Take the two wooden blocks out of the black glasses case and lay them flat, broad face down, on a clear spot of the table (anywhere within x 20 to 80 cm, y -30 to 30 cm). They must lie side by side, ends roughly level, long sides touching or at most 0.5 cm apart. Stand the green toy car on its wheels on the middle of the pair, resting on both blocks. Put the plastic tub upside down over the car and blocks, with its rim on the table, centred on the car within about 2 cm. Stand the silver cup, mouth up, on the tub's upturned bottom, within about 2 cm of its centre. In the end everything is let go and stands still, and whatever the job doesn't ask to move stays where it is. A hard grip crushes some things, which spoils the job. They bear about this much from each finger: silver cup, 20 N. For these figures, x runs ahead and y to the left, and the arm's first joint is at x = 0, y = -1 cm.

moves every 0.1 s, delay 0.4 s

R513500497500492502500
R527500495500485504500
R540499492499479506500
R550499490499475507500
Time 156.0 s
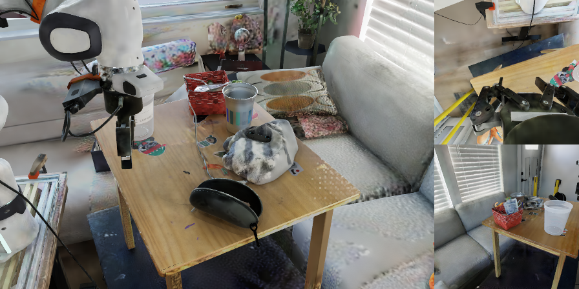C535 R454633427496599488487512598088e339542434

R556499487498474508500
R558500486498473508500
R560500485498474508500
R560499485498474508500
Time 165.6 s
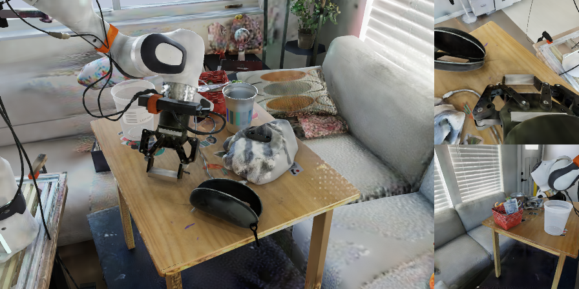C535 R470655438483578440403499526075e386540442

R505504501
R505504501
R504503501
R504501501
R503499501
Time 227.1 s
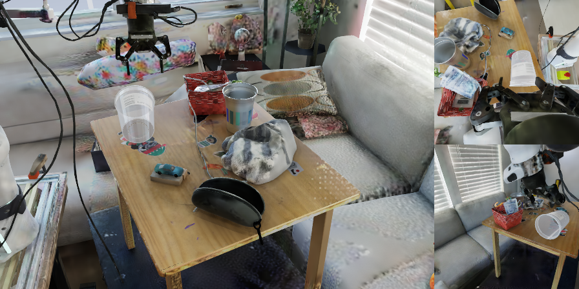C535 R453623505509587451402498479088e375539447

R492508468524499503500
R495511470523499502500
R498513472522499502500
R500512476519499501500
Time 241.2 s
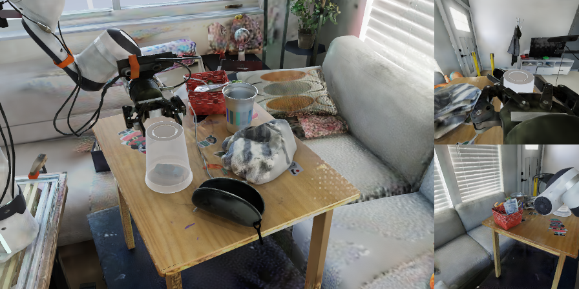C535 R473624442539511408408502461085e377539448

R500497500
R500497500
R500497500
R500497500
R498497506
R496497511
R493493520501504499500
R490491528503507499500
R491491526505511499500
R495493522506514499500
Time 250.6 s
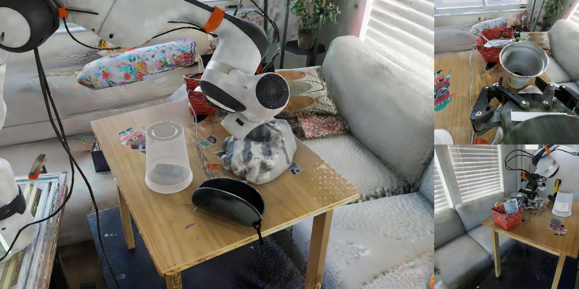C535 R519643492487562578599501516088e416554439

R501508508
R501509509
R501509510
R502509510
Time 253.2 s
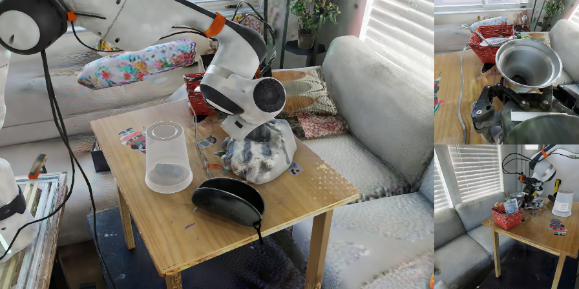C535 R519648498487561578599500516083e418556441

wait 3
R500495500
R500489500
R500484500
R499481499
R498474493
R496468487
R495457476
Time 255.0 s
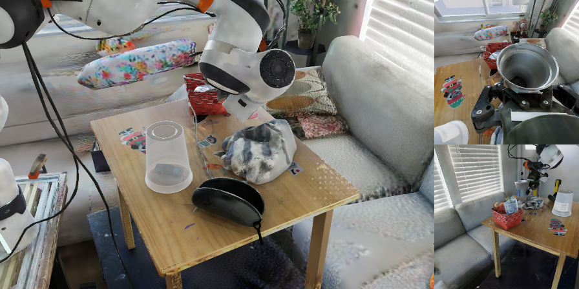C535 R519625487487559580599500516083e411551436

R444463463497501500500
R446473463497501500500
R448481464
R456489470
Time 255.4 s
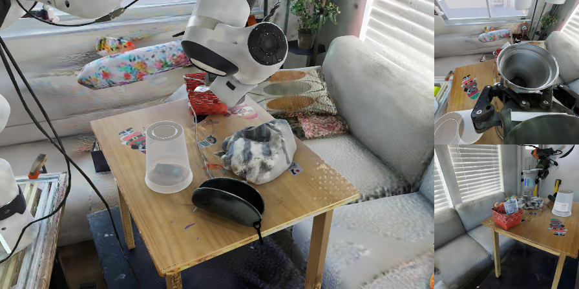C535 R511609477486559579598500517083e402546434

R458496470
R459500469
R461503471
R461505468
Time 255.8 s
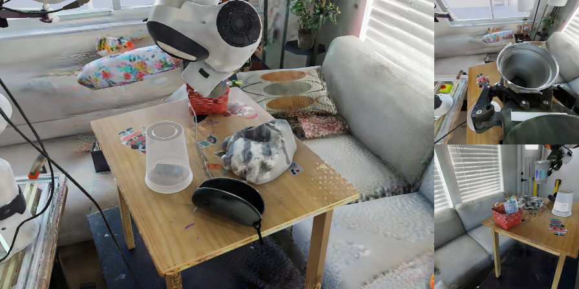C535 R498599466486560579599501517083e391541432

R460507466
R461507468
R462511468
R463514471
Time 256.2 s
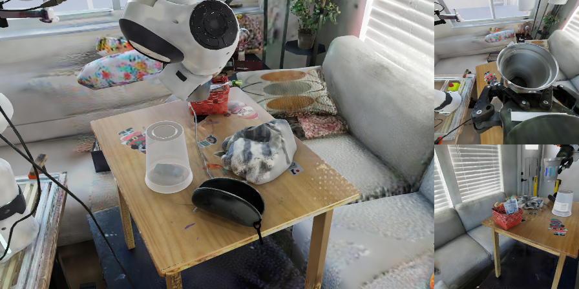C535 R489597457486560579599502516083e384539431

R470514479
R477517487
R483520493499498498500
R487523497499498498500
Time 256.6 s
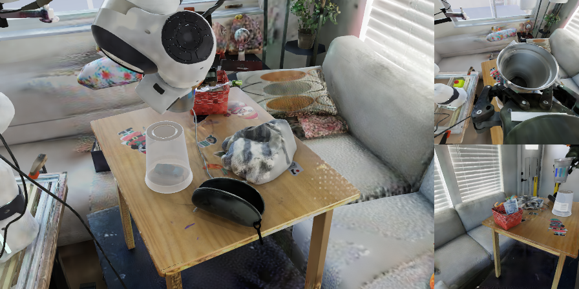C535 R481599447486560579599503515083e378538430

R490525498499499497500
R493524498498499497500
R495519497498499497500
R496517497498499497500
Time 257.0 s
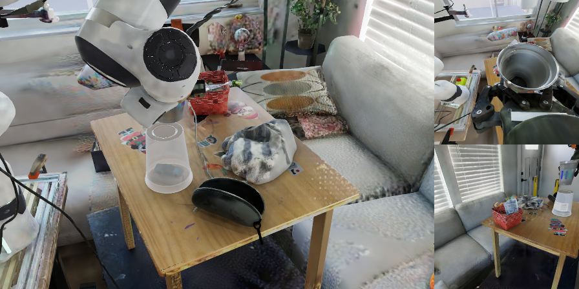C535 R476602443486560579599503516083e376538430

R497516497498499496500
R497518497498500496500
R497519497498500497500
R497519497498499497500
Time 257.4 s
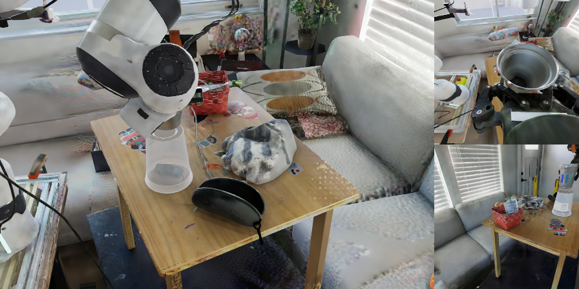C535 R475607443485559579599503516083e376538430

R497516497498499497500
R498513497498499497500
R498511497497499497500
R498509497497499497500
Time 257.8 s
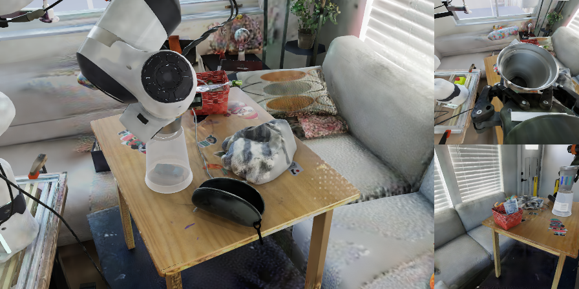C535 R475609443486559579599503516083e376538430

R498509497497499497500
R497509497498499497500
R497507498498499497500
R497504500
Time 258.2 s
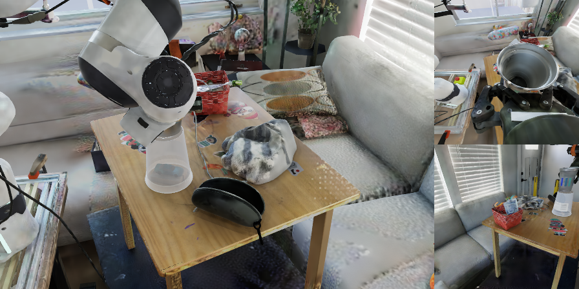C535 R475611443486559579599503516083e376538430

R497501500
R497499501
R498498501
R499498501
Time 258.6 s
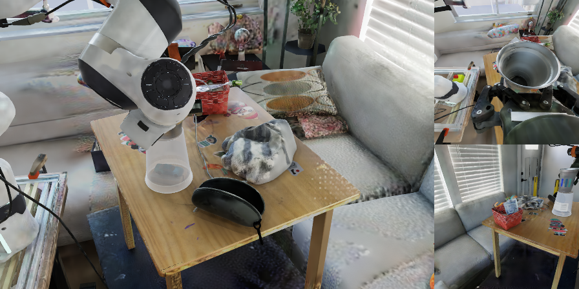C535 R475613442486561578599501517083e376538430

hold
hold
hold
hold
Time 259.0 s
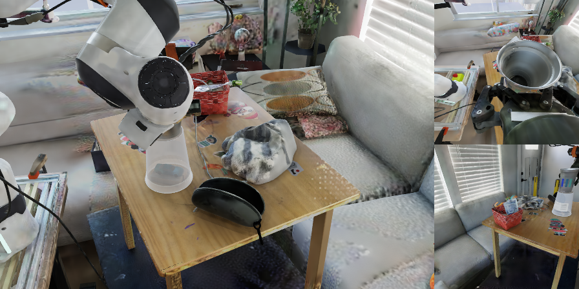C535 R474613442487561578599500517083e375538430

R501501500500500501505
R501501500500500501505
hold
hold
hold
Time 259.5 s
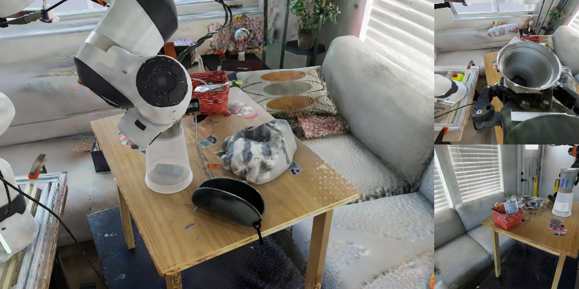C535 R474613443487561578599500517084e375538430

hold
hold
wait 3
R502499496
R502499492
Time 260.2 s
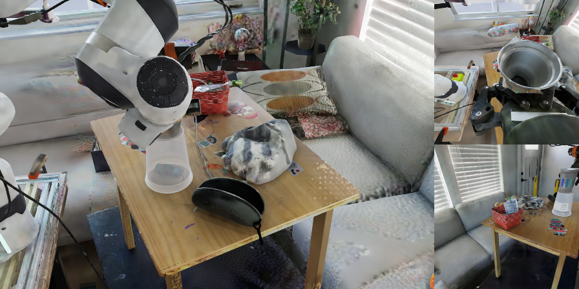C535 R474613443487561578599500517088e375538430

R503500488
R503500486
R504499481
R504498477
R504494470
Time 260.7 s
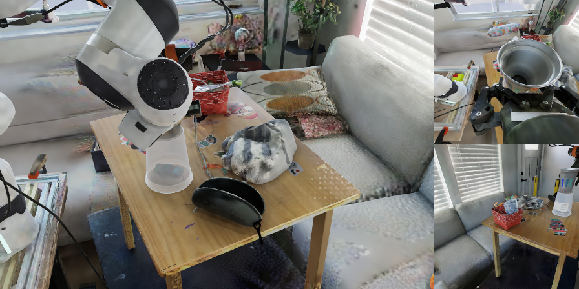C535 R474614442487561578599500516088e375538430

R504491465
R503492472502498499500
R504473471502498499500
R504455471502497499500
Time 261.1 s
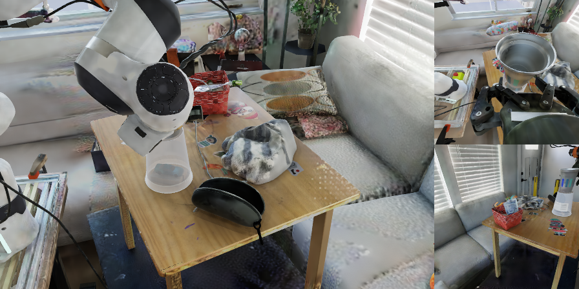C535 R475614437488562577599501515088e377538429

R503459477501497499500
R502471484
R501486492
R499496497
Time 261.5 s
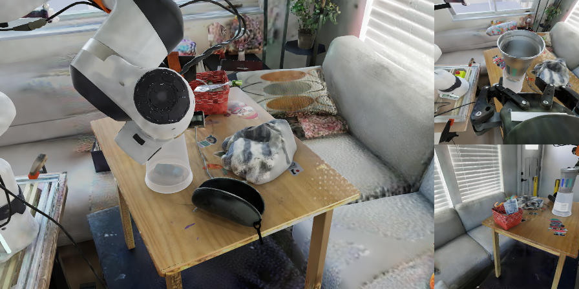C535 R476610429488562578599502514088e381539427

R499499498
R499498498
R499497498
R499497498
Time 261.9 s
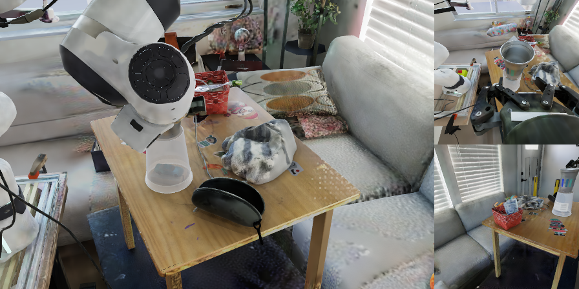C535 R477602424488562578599500515088e382539426

R499497499
hold
hold
hold
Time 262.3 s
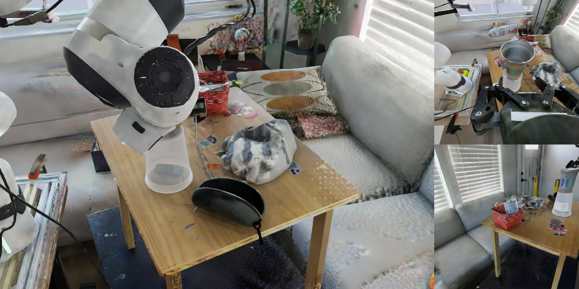C535 R477602424487561578599501516088e383540426

hold
hold
hold
hold
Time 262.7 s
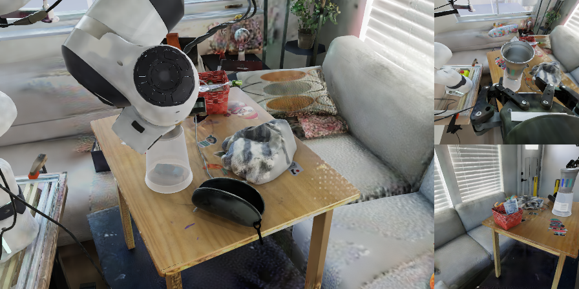C535 R477601424486561578599501516088e383540426

hold
hold
hold
hold
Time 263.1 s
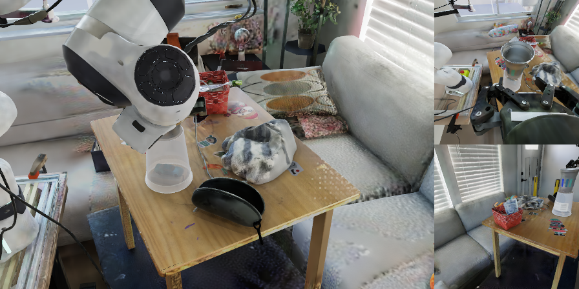C535 R477601424486561578599501516088e383540426

hold
hold
hold
hold
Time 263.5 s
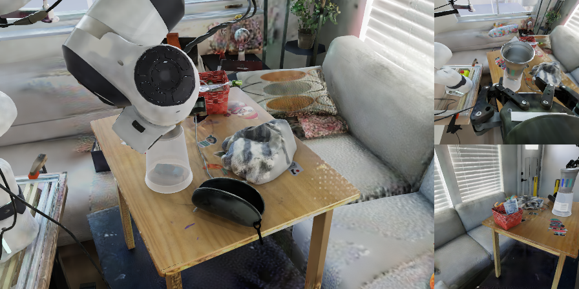C535 R477601424486561578599501516088e383540426

hold
hold
hold
hold
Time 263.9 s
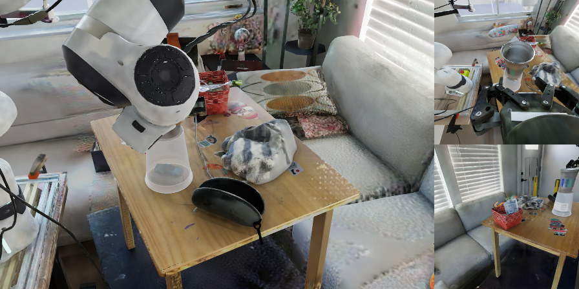C535 R477601424486561578599501516088e383540426

done
